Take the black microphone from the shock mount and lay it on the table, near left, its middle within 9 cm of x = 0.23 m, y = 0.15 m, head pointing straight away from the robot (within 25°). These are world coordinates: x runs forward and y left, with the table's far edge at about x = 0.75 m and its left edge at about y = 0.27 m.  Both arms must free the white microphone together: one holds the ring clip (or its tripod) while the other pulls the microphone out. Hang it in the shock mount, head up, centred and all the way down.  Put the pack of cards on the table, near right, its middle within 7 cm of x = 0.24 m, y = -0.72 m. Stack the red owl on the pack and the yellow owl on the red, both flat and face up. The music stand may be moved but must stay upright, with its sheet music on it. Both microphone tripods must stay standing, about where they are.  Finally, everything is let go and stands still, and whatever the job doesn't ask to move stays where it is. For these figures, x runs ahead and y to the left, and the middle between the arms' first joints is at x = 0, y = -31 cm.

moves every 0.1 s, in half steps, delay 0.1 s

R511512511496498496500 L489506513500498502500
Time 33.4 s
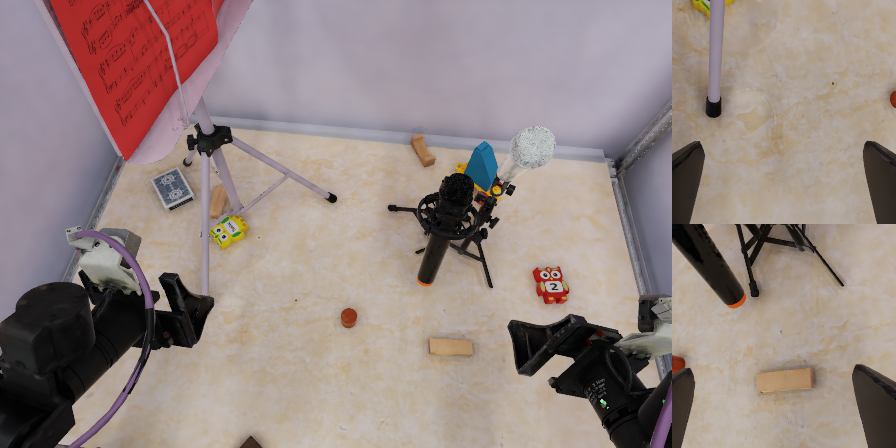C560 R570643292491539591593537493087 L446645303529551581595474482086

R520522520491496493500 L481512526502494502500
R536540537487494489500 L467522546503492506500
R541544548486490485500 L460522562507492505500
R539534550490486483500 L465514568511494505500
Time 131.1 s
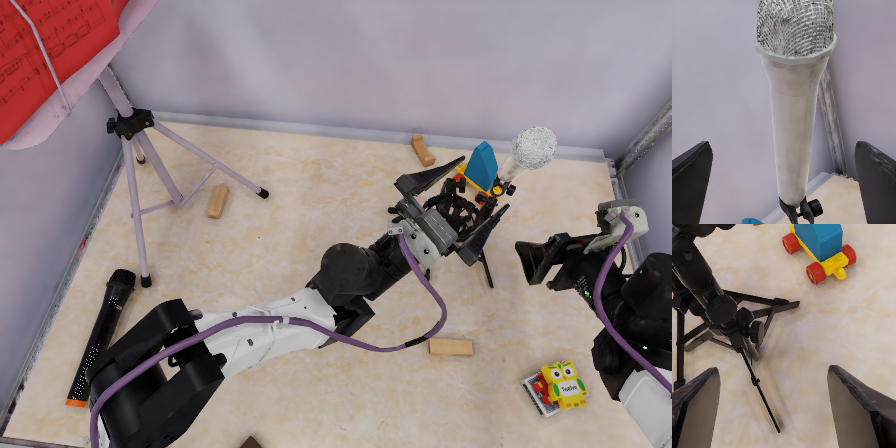C560 R581655331471525593595515526058 L548611329572447545563522425077

R460478506538456496500 L497470492506502497500
R460478502536456496500 L497478492
R462478498536456496500 L495484494
R470484497530464497500 L496486496
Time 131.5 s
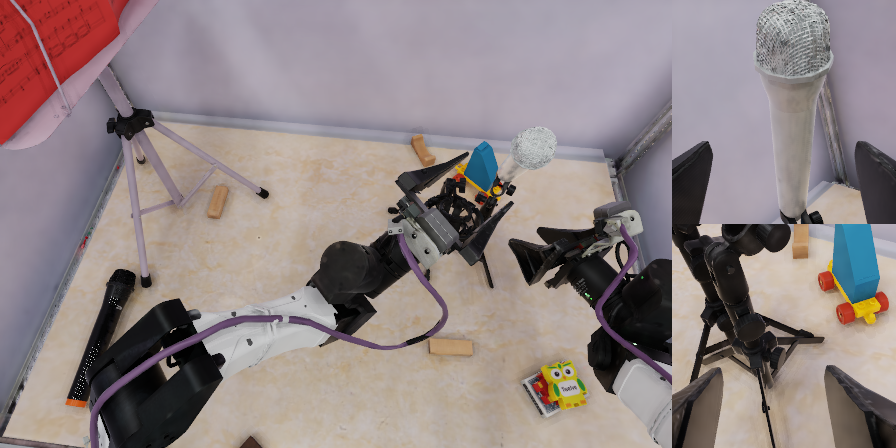C560 R578654333454510588589509545056 L548609328572445542562523425077

R473490495524468500494 L496490498
R475486493520472500494
R479490492514478501500 L502504502
R485494493508484501500 L502508502
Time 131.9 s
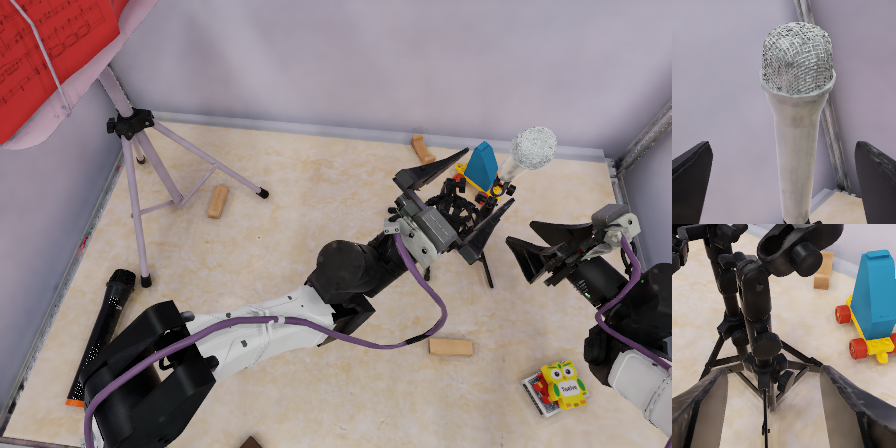C560 R575652334444501583583502556050 L547606327571443542562524425077

R487496493504490502500 L504510502
R489498495502492502500 L502508502
R491502495500494504500 L502508502
R494504497498494504500 L502506502
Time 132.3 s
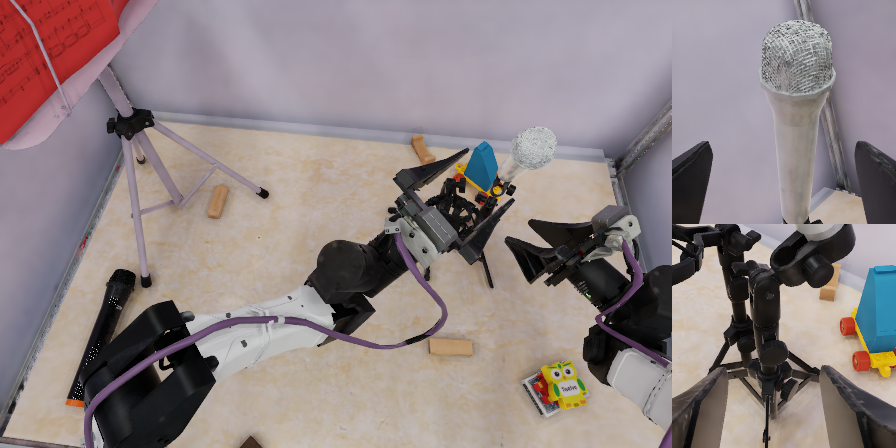C560 R574651334441498581581499559050 L547606327571444542562524425077

R494506497496496504500 L502506502
R496506496 L502504502
hold
hold
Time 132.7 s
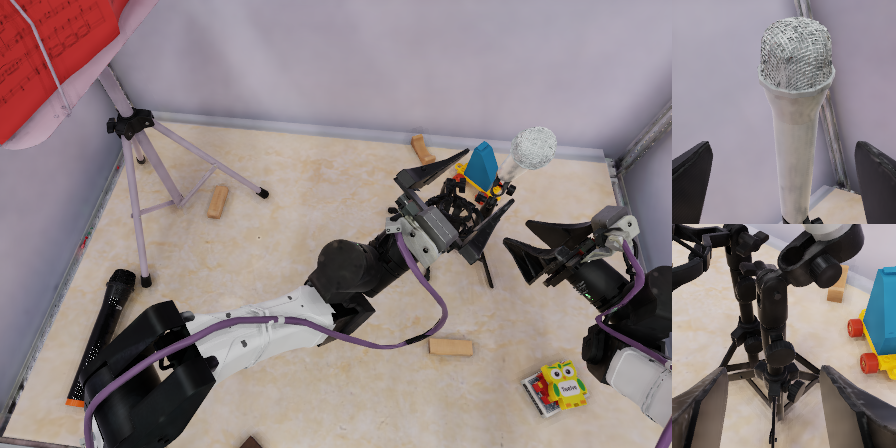C560 R574651333439498579579501561050 L548607327572444542562524425077

hold
hold
R493508511 L512494503
R484512520 L523488506500500498500
R472518537500500500492 L541476510502500496500
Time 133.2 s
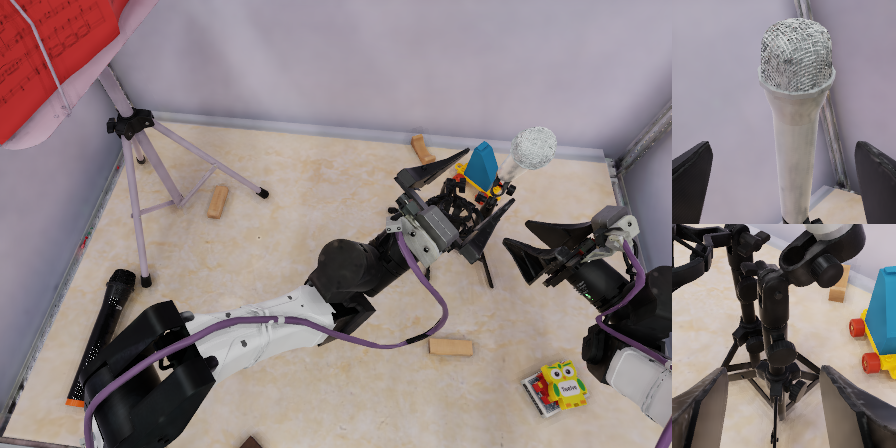C560 R574652333439498579579502561050 L548605328571444542562524425077

R465516550502502498492 L556484512
R467502554506502497494 L562510514
R475486555510504495500 L560534520493500509500
R485478550512506495500 L553542523491500511500
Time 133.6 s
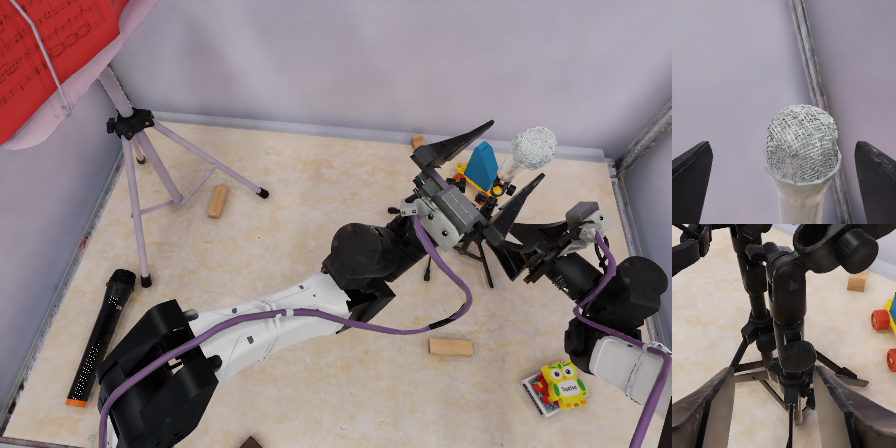C560 R568658337437501578578506563043 L552594328568438538563523426077

R487478546512506495500 L547536523493498509500
R486482540510506495500 L542534520493498509500
R487482531510504495500 L534536517493498509500
R485480528510502495500 L532540515493498509500
